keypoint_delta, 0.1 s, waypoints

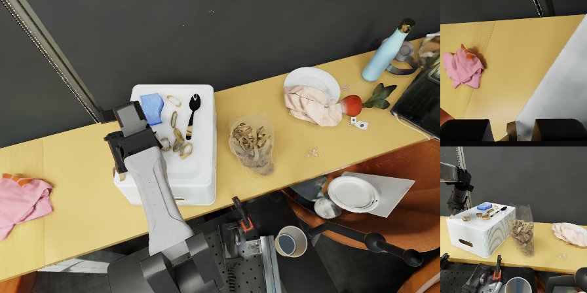R -270 644 258, -66 72 21, 69 48 54, 10. Camera 827, 0 89 45, 100 0 0

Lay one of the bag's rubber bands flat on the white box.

R504488502505503504499498499
